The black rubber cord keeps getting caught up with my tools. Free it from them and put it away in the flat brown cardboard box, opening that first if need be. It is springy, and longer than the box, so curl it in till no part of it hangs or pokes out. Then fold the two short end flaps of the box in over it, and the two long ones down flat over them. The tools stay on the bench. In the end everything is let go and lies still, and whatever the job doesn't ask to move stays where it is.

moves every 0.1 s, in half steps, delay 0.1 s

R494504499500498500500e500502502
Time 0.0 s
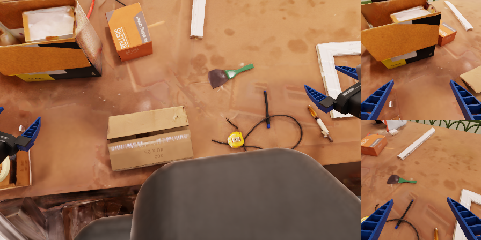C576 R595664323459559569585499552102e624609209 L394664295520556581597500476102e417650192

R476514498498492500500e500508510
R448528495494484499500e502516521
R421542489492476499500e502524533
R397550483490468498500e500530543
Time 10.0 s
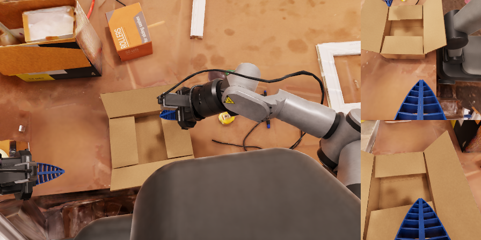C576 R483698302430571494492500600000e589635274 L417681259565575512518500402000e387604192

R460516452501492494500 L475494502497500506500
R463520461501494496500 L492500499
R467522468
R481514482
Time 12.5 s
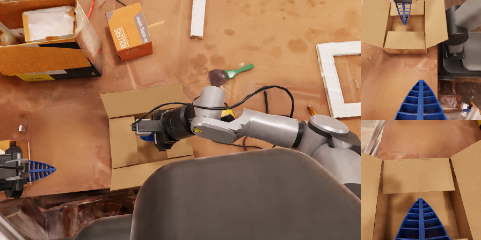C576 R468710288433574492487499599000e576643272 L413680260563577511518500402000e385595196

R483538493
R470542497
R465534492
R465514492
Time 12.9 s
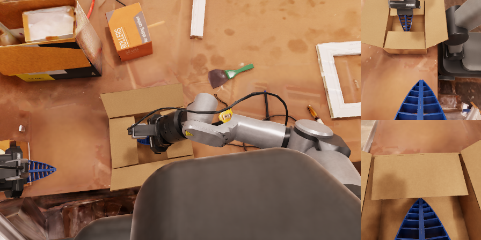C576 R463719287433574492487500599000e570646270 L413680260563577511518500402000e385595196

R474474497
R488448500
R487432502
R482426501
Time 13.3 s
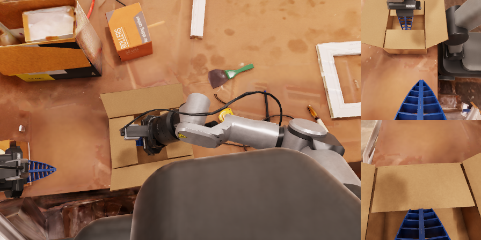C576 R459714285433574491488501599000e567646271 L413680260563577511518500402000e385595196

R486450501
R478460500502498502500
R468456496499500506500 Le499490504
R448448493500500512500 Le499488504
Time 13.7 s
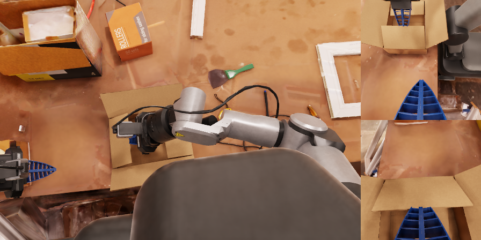C576 R455704285432573491488500599000e566644273 L413680260563577511518500402000e385595196

R443458491499498514500
R437472490499498514500e466496506
R434484492499500514500e462496505
R441500489497500514500
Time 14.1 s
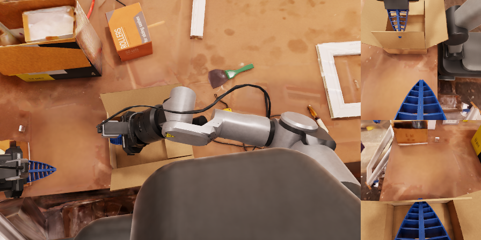C576 R444697284426566491487500599000e560644274 L413680260563577511518500402000e384594197

R445510490497500514500
R459516492498500510500
R469518492
R481514494e482490511
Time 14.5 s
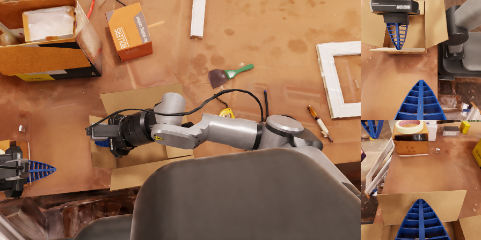C576 R434698282420560490487500599000e554645273 L413680260563577511518500402000e384594197

R487510496e489486516
R515484505510492490500
R541462510518486479500
R529460509515488484500
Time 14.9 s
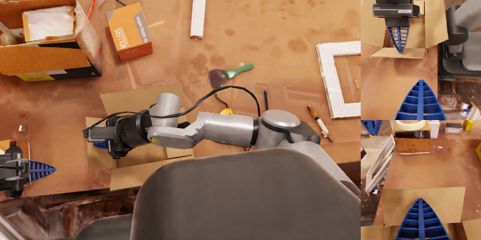C576 R435698281424564489484498599000e553642276 L413680260563577511518500402000e384594197

R537470511512490488500
R559476513515488484500
R567474514515486482500e533452543
R567480512515486482500e532454538 L522502514
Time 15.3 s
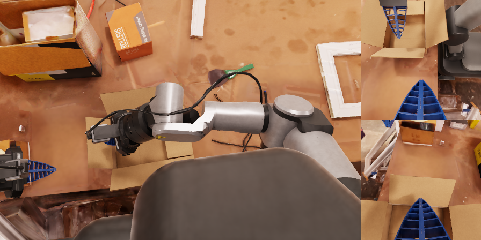C576 R444692283432572490476490597000e557636282 L413680260563577511518500402000e384594197

R572492515517484483500 L542506526
R573496513515484482500 L551506532502502498500
R575498514513484482500 L551506532
R573496513513482484500 L553506532500502498500
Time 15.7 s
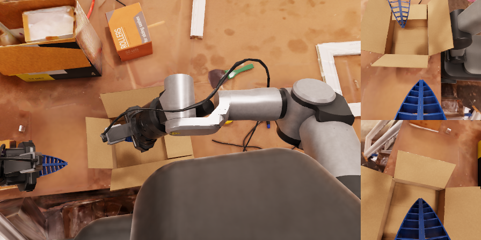C576 R458690285442581491464484592000e564628288 L421681265564576512519500402000e384595200

R574498516513484484500 L553504532
R575496514513482484500 L553506534502502498500
R575496514513480484500 L553508532
R574496516513480484500 L553508532503502496500
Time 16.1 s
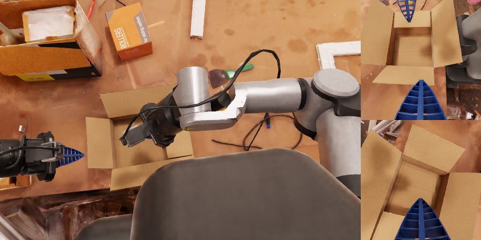C576 R473689287452587491451481585000e572622291 L431683271564576511518499402000e383599205

R575496514511482486500 L555510531e504546521
R577496514511482486500 L555512531
R577498514511482486500 L556512529
R575496514509480485500 L554516528
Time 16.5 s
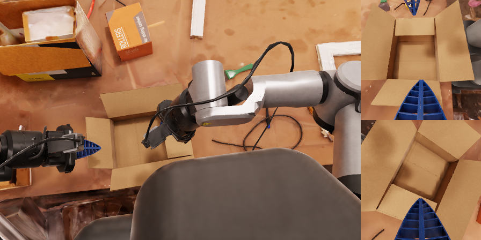C576 R488689290461592492438480576000e579616292 L442686276565575511518499402000e384607209

R575496512509478485500 L556518527
R574496516510478488500 L556518525
R577498512508478487500 L557518523
R578500508506478487500 L555520522
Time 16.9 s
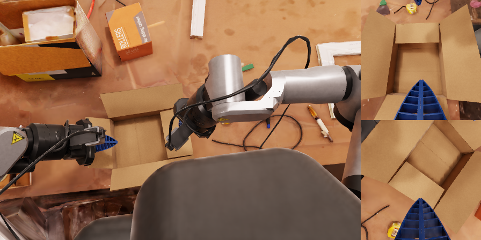C576 R502688292470595493425481563000e587610291 L452690281565575512518500402000e386615215

R576500508506478487500 L555522522e521550528
R577504504506480487500 L555524522e524552527
R577506500506480489500e537462488 L553524522
R578506498506478489500e537462486 L551524522
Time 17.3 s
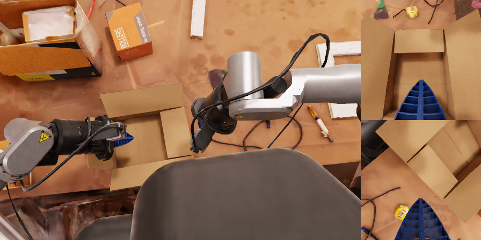C576 R517689293479598493415485550000e594605289 L463695285565575512517500402000e390624220

R574506497506472487500 L551532520
R569508492506468487500 L554542516
R569512490507466485500 L551548511
R567512488505464485500 L547550511
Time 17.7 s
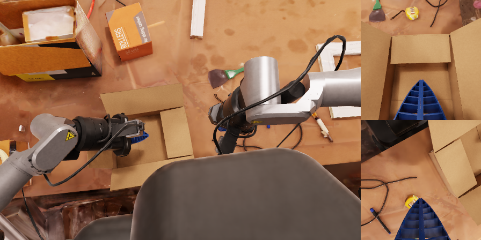C576 R531691292489599495405491530000e601599286 L474702288566575512517500401000e396633225

R560514485503464486500 L537558509
R555514486503466486500 L531564508
R536508490500480490500e502482500 L516542503
R534508490499478492500e502480500 L520534504
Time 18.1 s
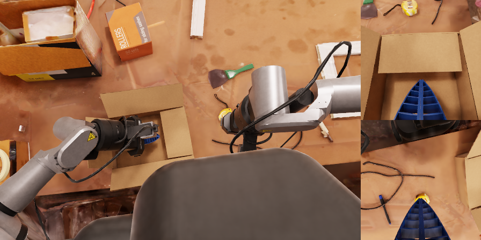C576 R542693289499600495400499506000e604597284 L480713289566575511517500401000e402640228

R538508493501468492500 L527542509
R543510488500464490500 L537532507e537532509
R539510489500464490500 L535512508e529522509
R539510489498464489500 L523474508
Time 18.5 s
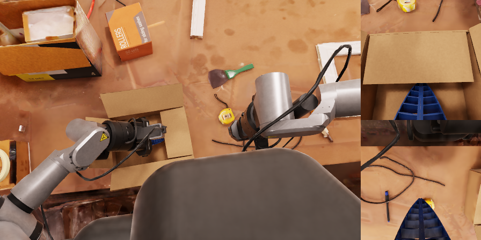C576 R550695287505600496402505483000e605595283 L486720290566575511517500401000e407644229

R537508488496464489500 L509450506
R534506492498464489500 L511432508
R530506493498464491500 L517428509
R519504495497478493500e493484507 L513452508
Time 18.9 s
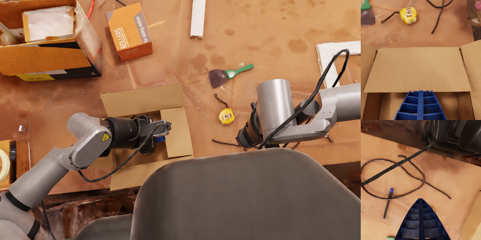C576 R556697285513599496410510458000e605594283 L489710290566575511518499402000e406643231

R518502499497478493500e490482508 L521460510502502498500
R518502499497466495500 L531456510501502496500
R519504497495462495500 L550450513503502492500e520512514
R517504495493464495500 L556458514504500491500e528520513
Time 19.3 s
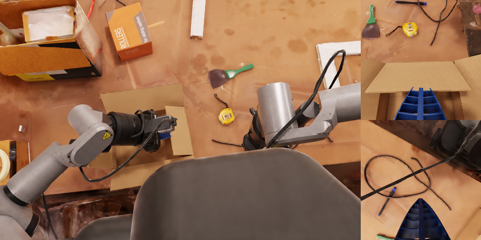C576 R560698284518598496422512439000e604592284 L494701291567573511516499401000e407642234

R514504499495466495500 L563470514504500489500
R514504499495464495500 L563484514504500491500
R513502498493464495500 L561498513501500492500
R511502498493464495500 L557508512
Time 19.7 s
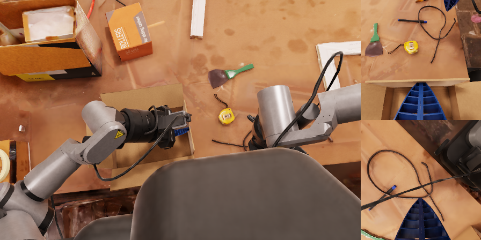C576 R563699283521598497441510420000e604592284 L507697294572568512516500401000e413646236

R508500501493464495500 L543514510
R508500501492464497500 L533512506
R508500503492462497500 L519512506
R506500503491462496500 L515508505
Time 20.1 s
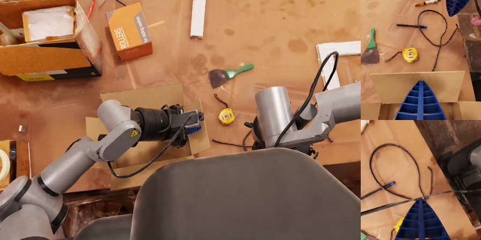C576 R564700282524597497465506407000e602592285 L515699295573567512516500401000e418649239

R501500504490464498500 L492486501
R501500504492466501500e503506496 L472464497
R500500502496480501500e507510495 L454452498
L450454497
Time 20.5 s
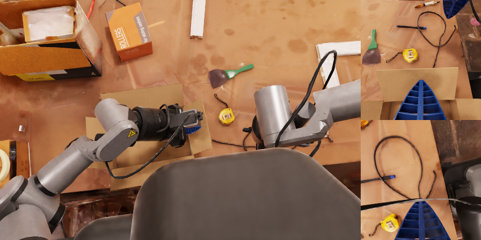C576 R564700282525597497489500401000e602591286 L512695294573567512516500401000e416648239

R504498503 L454460498e467484480
R504498503 L472476499e482494485
R504498503 L476482498
L472484497
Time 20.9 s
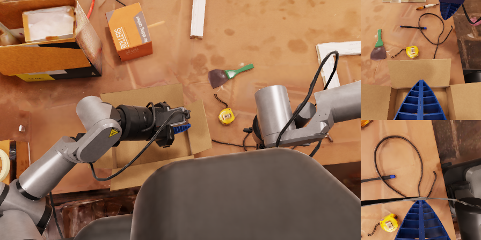C576 R565700282525597497490500401000e602592285 L505689293573567512516500401000e410645236

L472486499
L478490498
L482490499
L484492501
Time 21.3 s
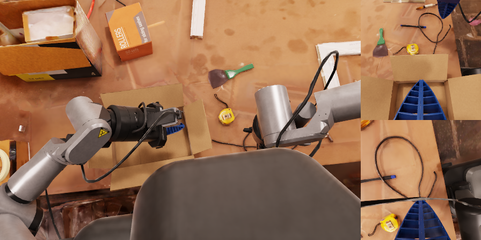C576 R565700282525597497490500400000e602592285 L500686293573567512516500401000e407643234

L487494502
L488494500
L490494498
L490494500
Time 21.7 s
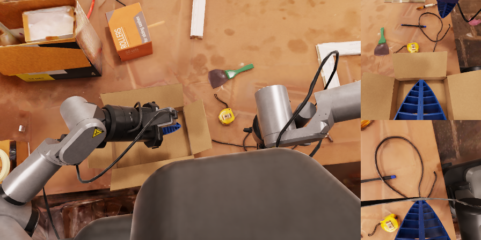C576 R565700282525597497490500400000e602592285 L498685292573567512516500401000e405641233

L490494500
L492496501
hold
hold
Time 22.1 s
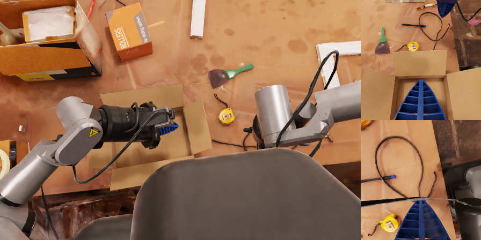C576 R565700282525597497490500400000e602592285 L496684292573567512516500401000e404640232

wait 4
R500512500500500500522 L470500497
R500524500500502500522 L441500491500500502500
R500532498500502500516 L425504490499498506500
R496524497 L450502493
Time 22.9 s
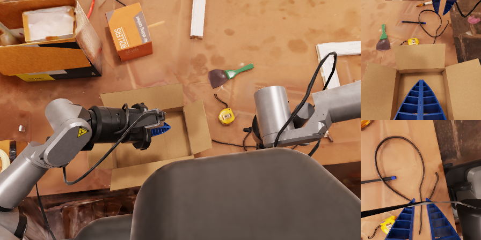C576 R565702283526597498489501401021e602594285 L488684291572568512516500401000e401638229

R497524495 L450502493
R496530497 L439500489499500504500
R499534496 L425504490499496508500
R498524498e503526494 L450502495
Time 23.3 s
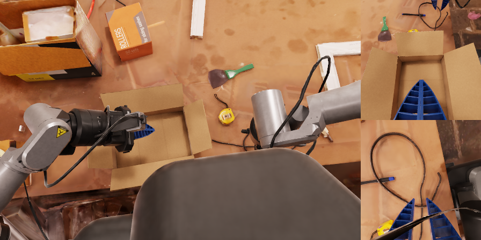C576 R566707283526597498489501401022e601597286 L477684289570570512516500401000e395633224

R498522498e503528492 L448502493
R498528498500502500500 L437502490499500504500
R498532498 L423504490497498506500e485480469
R496522497 L450502493e494492479
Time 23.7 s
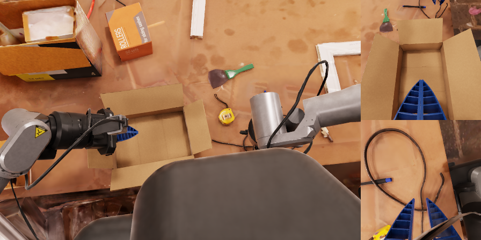C576 R566712283526596498489501401022e601602285 L465684287568572511516501401000e392628219

R496520497 L448504495499498504500
R496522497500502502500 L437502490499498506500
R497526495 L423502490499498506500
R497518495 L448502493
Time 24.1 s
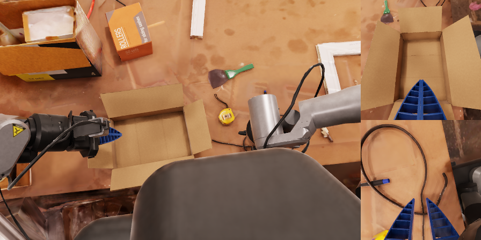C576 R566716284526596498488501401022e600605285 L453684285566574511516501401000e390624215

R496514497e503518492 L448504493497498504500
R496514499e503518492 L437502488497498504500
R498516498 L425502490499496506500
R496512497 L448502493
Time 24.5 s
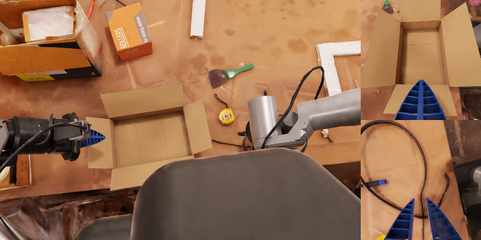C576 R566719283526597497487501401022e600607284 L441684283564576511516500401000e388620211

R496512497 L448502493499498504500
R496514497 L437502490e489468496
R496514497 L428502491497498506500e488464498
R494512497 L447504490497498506500
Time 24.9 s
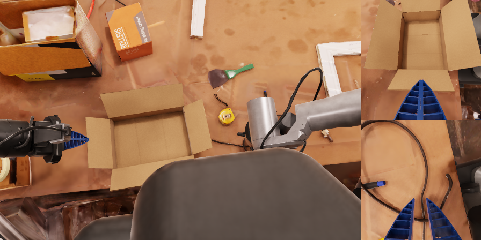C576 R566721283526596497487501401022e600609284 L430684281563577511516501401000e386616209

R494510497 L461502493
R494510497 L460502495500498502500
R496510497 L462502495e493476503
R496508497 L469500494500500502500e493474505
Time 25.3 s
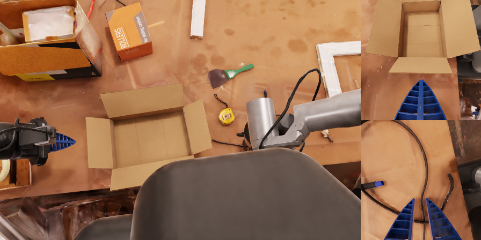C576 R566723284526596497487501401022e599610284 L421685280561578511517501401000e385613209

R496506497 L473504493
R494506497 L480502498498498502500
R494506497e503510494 L484502499
R494506497e503510494 L488500500
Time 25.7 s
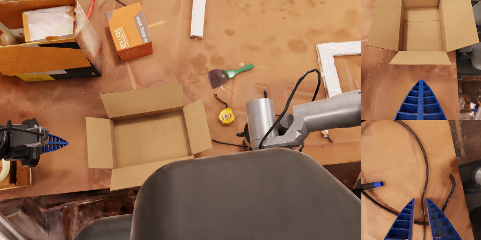C576 R566723283526596497488501401022e599610284 L416685279560579511517500401000e384609210

R496504497 L490500498e495480505
L490500500500500502500e495476505
R498502500 L486502497
R498504500 L488502498
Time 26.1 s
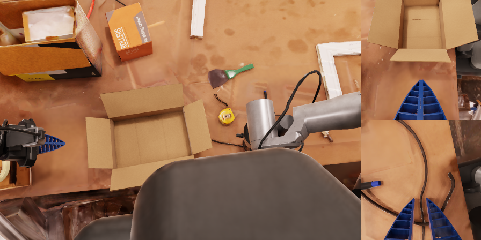C576 R566724283526597497487500401022e599612283 L414685278560580510517500401000e384607210

L492502499
hold
hold
hold
